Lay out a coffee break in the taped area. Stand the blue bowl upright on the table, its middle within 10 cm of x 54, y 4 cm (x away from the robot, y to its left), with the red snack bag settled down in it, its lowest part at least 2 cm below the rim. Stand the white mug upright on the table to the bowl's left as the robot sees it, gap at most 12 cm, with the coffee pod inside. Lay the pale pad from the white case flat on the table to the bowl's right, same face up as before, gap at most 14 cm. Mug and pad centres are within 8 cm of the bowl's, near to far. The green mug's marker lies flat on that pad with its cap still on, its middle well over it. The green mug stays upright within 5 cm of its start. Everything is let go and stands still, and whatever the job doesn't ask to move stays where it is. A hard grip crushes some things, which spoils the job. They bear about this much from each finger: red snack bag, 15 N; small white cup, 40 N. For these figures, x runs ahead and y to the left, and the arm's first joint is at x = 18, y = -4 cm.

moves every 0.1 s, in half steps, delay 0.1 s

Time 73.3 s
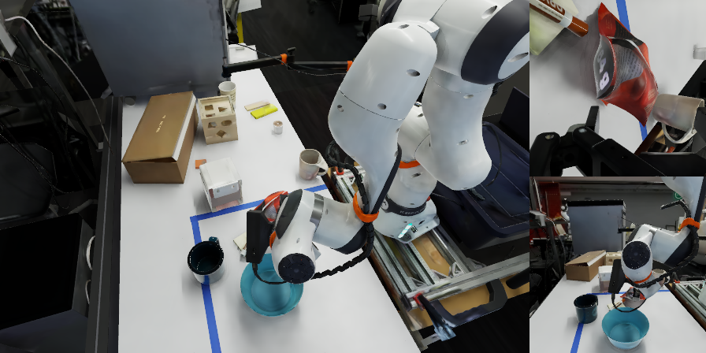C550 R513688376498565576504424565089e568545364

R480520524511498498500
R476520523511498498500
R472520523510498500500
R471518518510496500500
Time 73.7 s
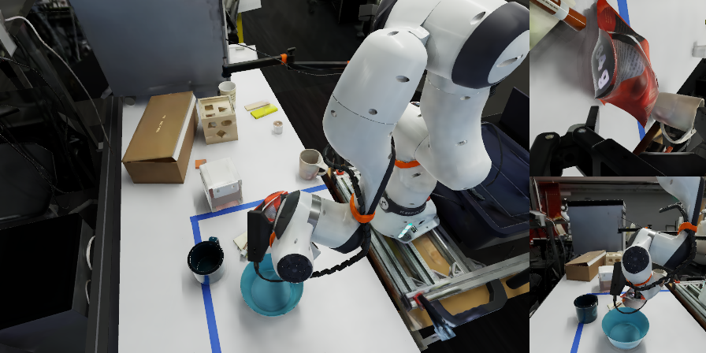C550 R514691378500564577502423564089e565546363

R472514514510496502500
R473512510510498502500
R472508508507498504500
R472506508507498504500
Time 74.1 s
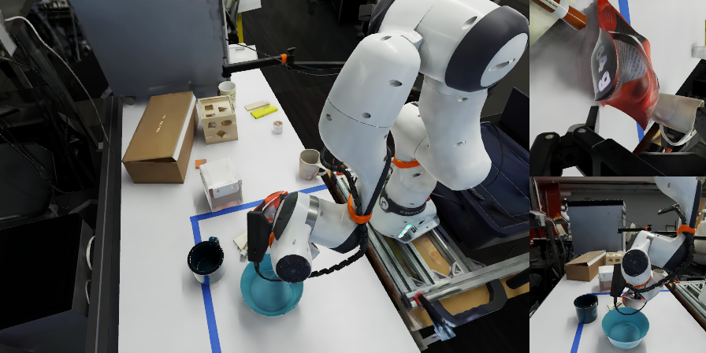C550 R514692379500563578501422563089e563547363

R472506508507498504500
R474506508507498504500
R478506507507498504500
R487504505507500504500
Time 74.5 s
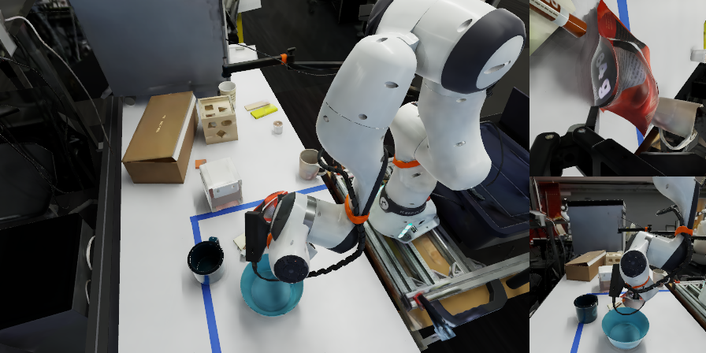C550 R512692380499562578500422562089e562548363

R494502501
hold
R501496496
R500494498
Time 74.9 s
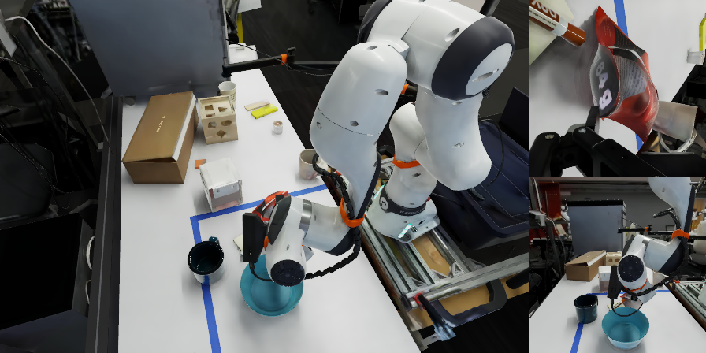C550 R510693381499560580502420560089e560549362

R502494498
R502494500
R502496502
R502496502
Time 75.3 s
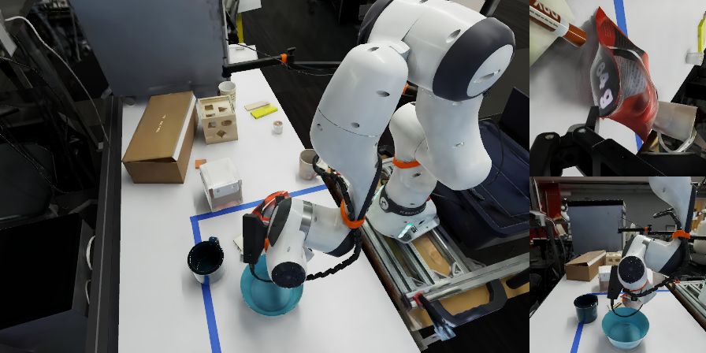C550 R510693380498560580502420560089e560549361

R502496500
R502496500
R502496500
R503510507
R503522515
R505540524
R506554528500500502500
R509562525
R507562522
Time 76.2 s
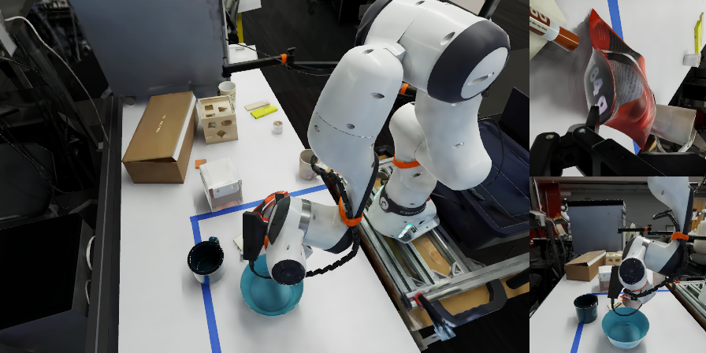C550 R509695384497558581503419558089e558550361

R506558518
R503552513494502499500
R502546511494502499500
R501538506494502499500
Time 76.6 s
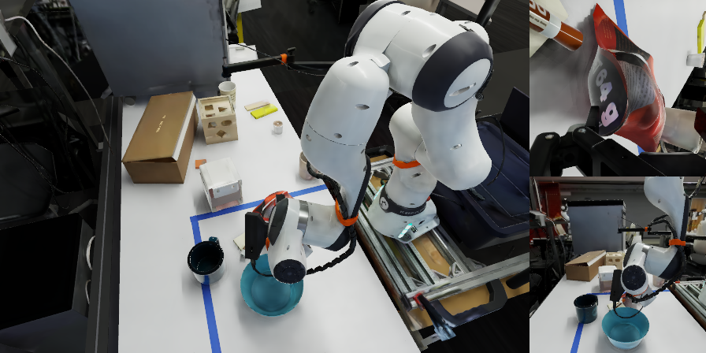C550 R510699387497557582503418557089e555553360

R499538506494502499500
R498538508492502498500
R498540510492500498500
R498540510492502498500
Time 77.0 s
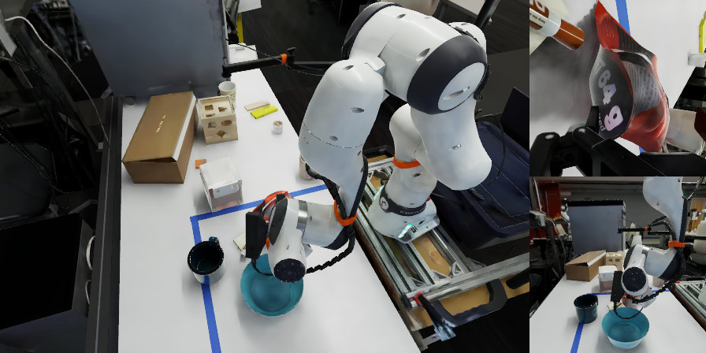C550 R510701388497557582503418557089e554554360

R499536506494502499500
R500532502494502499500
R498530498494502499500
R497528497494500499500
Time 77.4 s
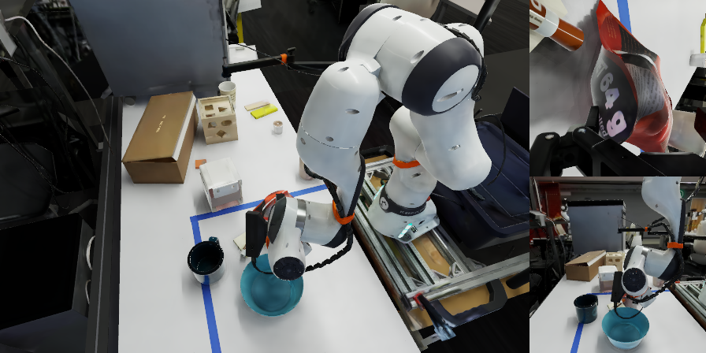C550 R511702390497557582503418557089e553554361

R497528497494500499500
R498524498
R500518500
R500510498
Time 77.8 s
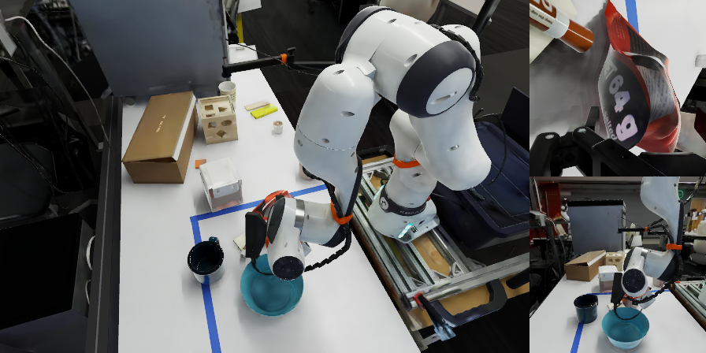C550 R510705390498559581502419559089e551555361

R498504498
R499498496
R501496496
R501496496
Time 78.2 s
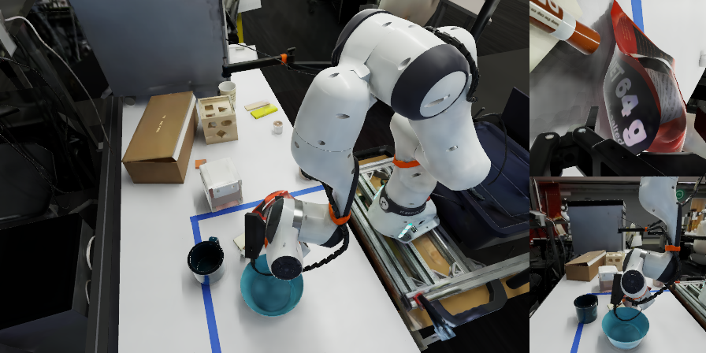C550 R510706390498559581502420559089e550556361

R502496498
R502496500
R502496500
R502496502
R502496502
R502496502
R502496502
R502496502
R502496500
R502496500
R502496500
R502496500
R503494505
R505492507
R505492507
R505494507
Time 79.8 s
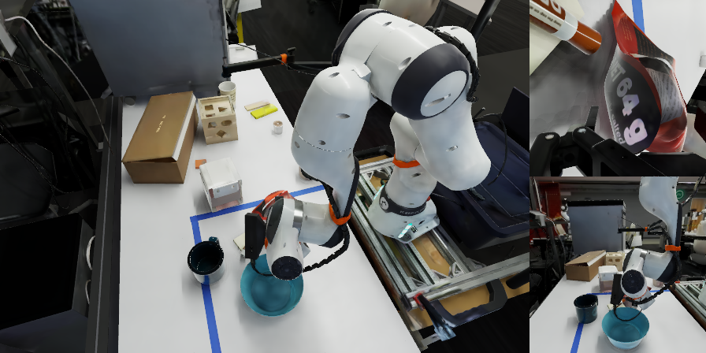C550 R510706389498559580502420559089e550556361

R503494505
R503496503
R503496503
R503496503
R502496502
hold
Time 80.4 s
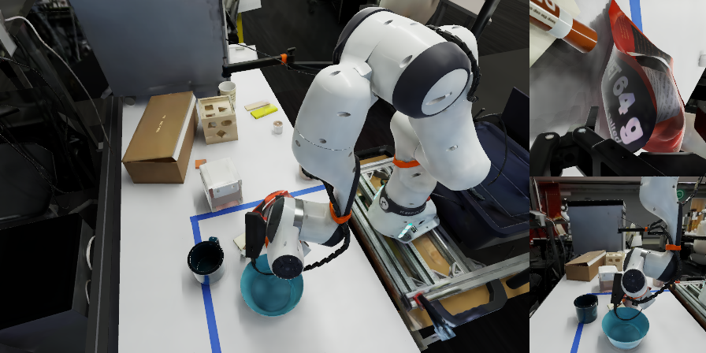C550 R510706390498559580502420559089e551556361

hold
hold
hold
hold
R500500500500500500479
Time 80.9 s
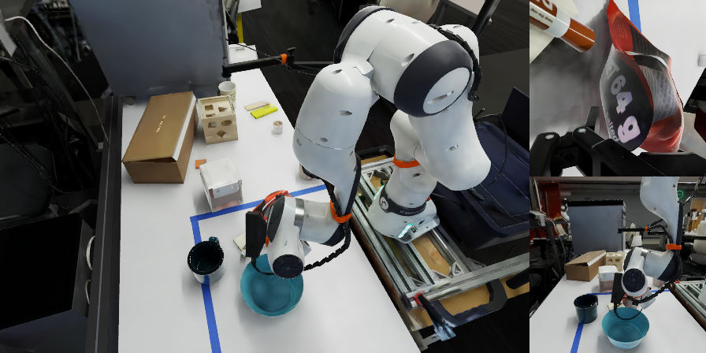C550 R510705390498559580502420559089e551555361

R500500500500500500479
R500500500500500500482
R500500500500500500493
hold
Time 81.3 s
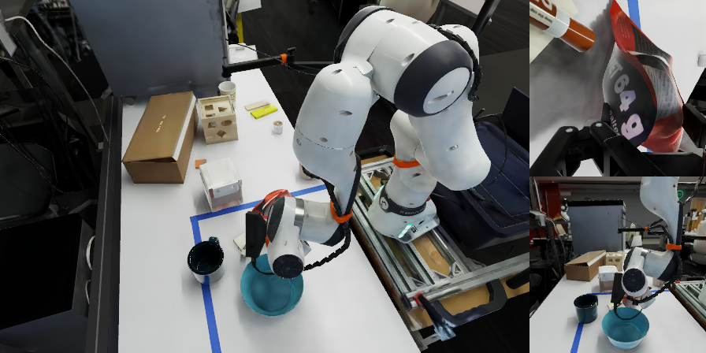C550 R510705390498559580502420559068e551555361

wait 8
R500494500
R500486498
R499472496
R499458496498500502500
R500430465492500507500
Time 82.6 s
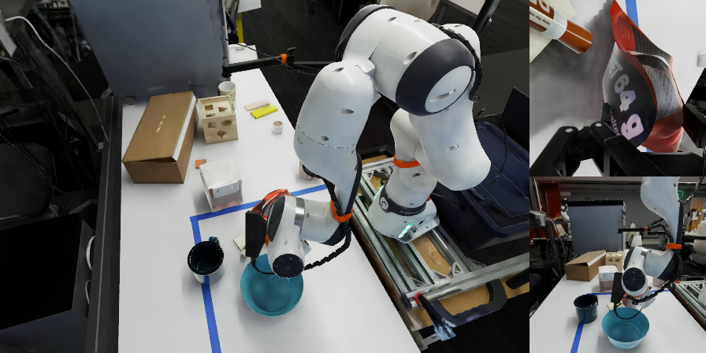C550 R510704390497560580503420560069e553554362

R500406436488500510500
R502396410484500515500
R503392396482500516500
R506406399484500517500
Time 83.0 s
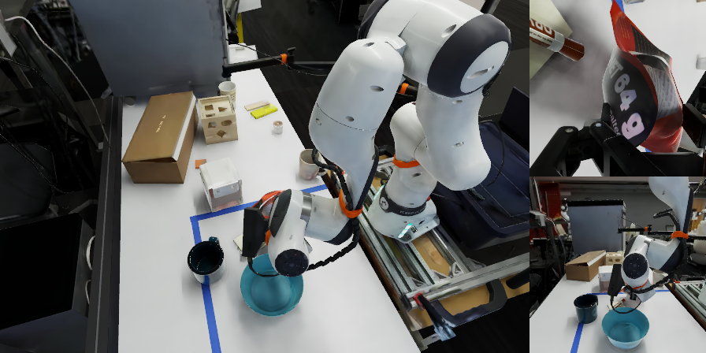C550 R508694382493564576508424564069e562548364

R511422406484500517500
R511438412484500515500
R511448414485502513500
R509458412485502513500
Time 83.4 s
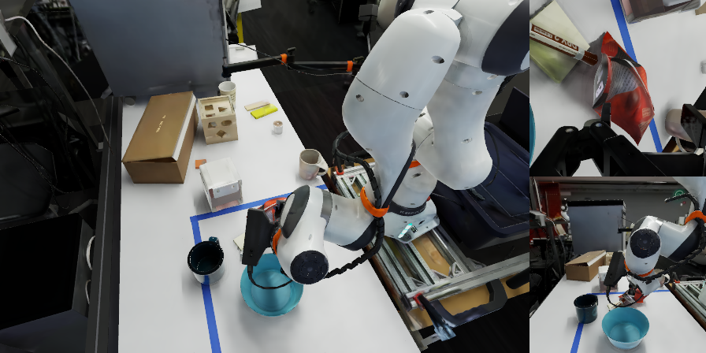C550 R507682367485569571514431571069e574542365

R508462408482502515500
R508470401480502514500
R505474397479502512500
R502480390477502509500
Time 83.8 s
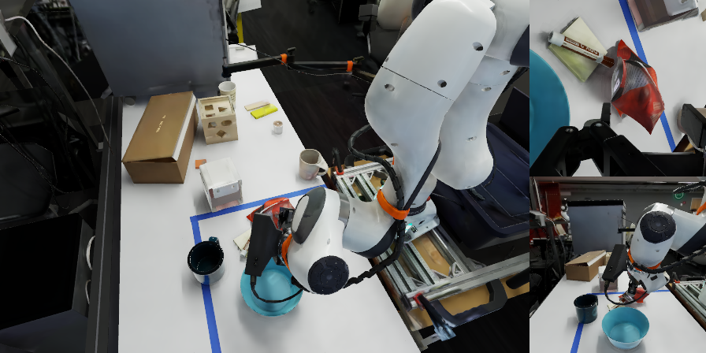C550 R507677356479572566518437575069e581540366

R499486385477502509500
R497494383477500509500
R498502381478500507500
R498512381478502505500
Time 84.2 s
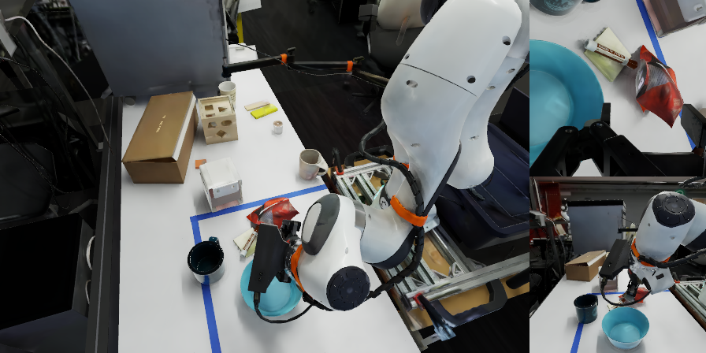C550 R507673342473576559520445581069e584539365

R498522381481502504500
R498542391483504502500
R499562402485504501500
R500582428488504499500
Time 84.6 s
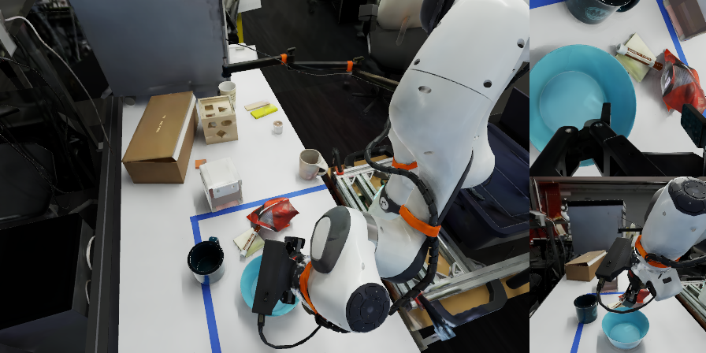C550 R507673329468579553521452585069e583540363

R495588448492504498500
R492578463494504499500
R490570469
R488560471
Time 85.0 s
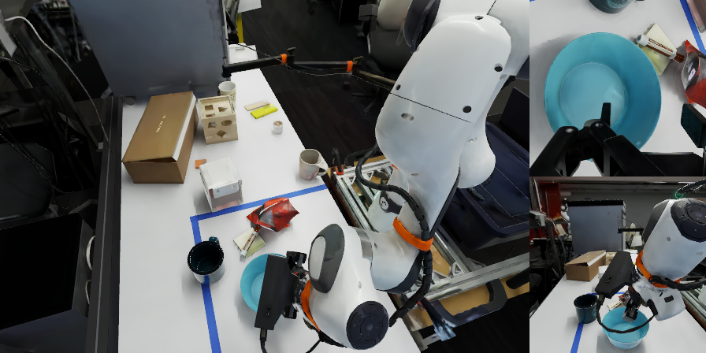C550 R508682325469580551521453586069e577542358

R488552473
R487546475
R487542477
R489540477
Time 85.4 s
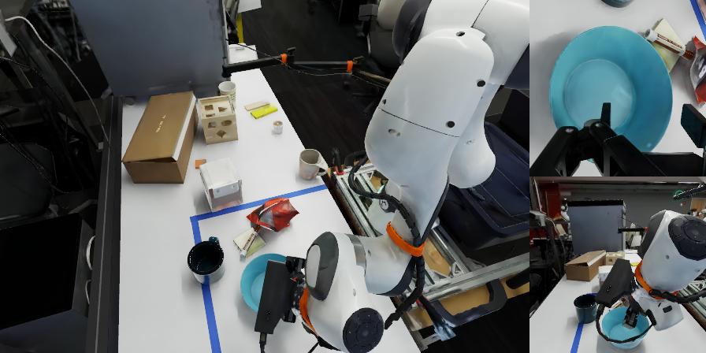C550 R508687324469580551522453586069e573544356

R489540477
R489540477
R489536475
R489532475
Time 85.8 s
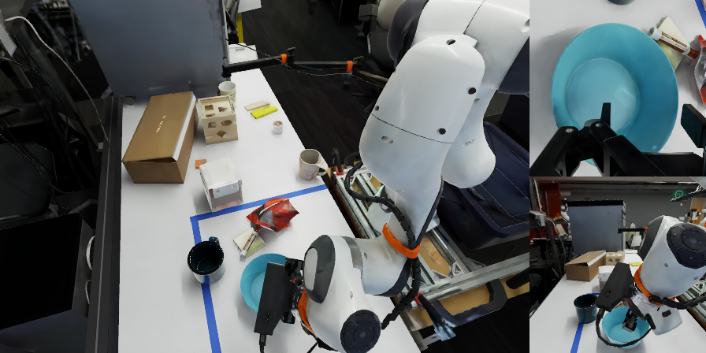C550 R508690324469580551522454586069e571546355

R491526475
R491522477
R491520477
R491520477496500499520
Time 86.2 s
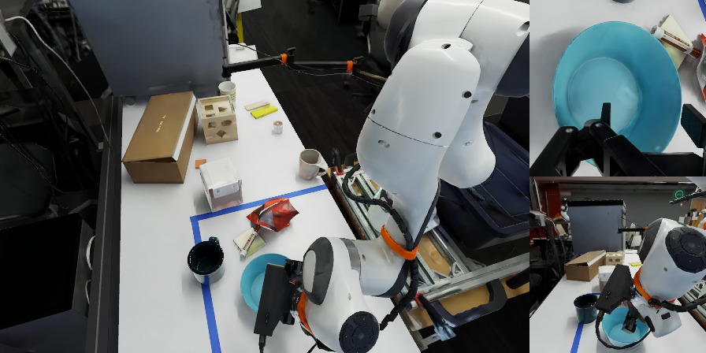C550 R508691324470580551522454586069e570546354

R492518480496500499520
R495516487498500500518
R497510493500500500508
R498502498
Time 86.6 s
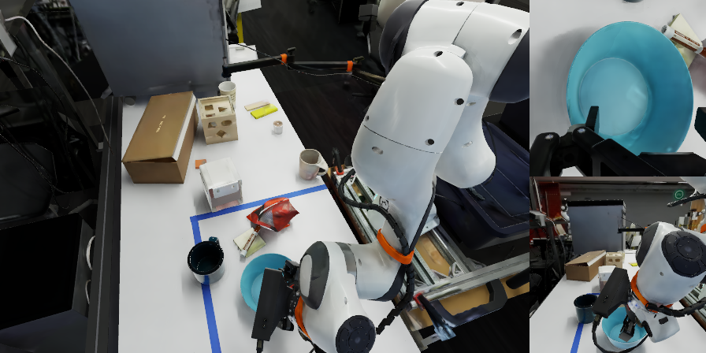C550 R507693322470581550522455587089e568548353

hold
R500494502
R502494502
R501494504
R501494504
R501494504
R501494504
R501494504
R501494504
R501494504
R501494504
R501496504
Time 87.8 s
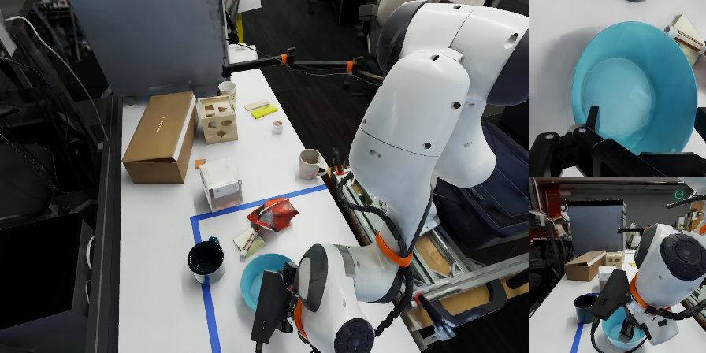C550 R506694321470581550522455587088e567548353

R503496505
R503498505
R505498505
R503500505
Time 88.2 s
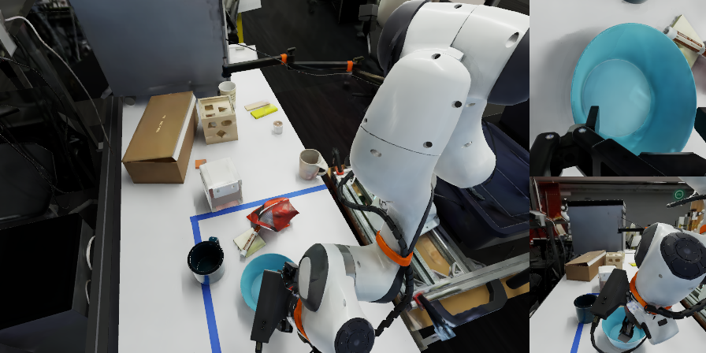C550 R506693321470581550522455587088e567548353

hold
hold
hold
hold
R504492519499500496460
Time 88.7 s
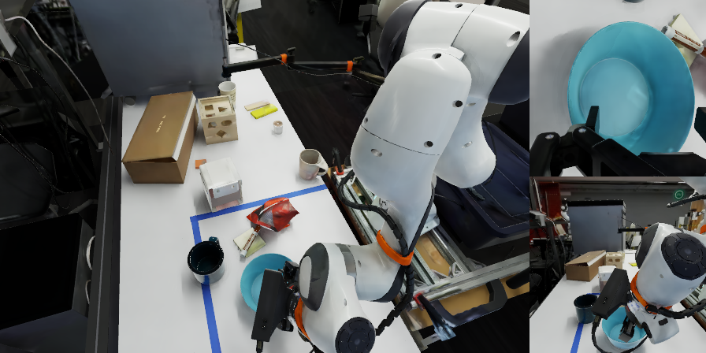C550 R507693322470581550522455586088e568548353

R507484541500500492460
R511480568499500485460
R514480585498502481460
R518486594497502477460
